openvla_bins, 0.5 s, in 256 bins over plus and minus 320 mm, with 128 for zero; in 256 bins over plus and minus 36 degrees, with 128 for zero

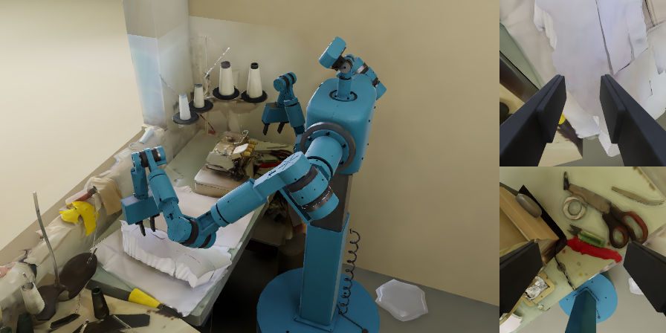R 107 -168 2288, -23 72 66, 88 -13 45, 72. L -365 227 1733, 1 82 57, 82 -33 46, 30. Camera 1332, 0 -83 -56

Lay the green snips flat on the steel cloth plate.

128 128 128 128 128 128 255 128 119 121 128 128 128 108
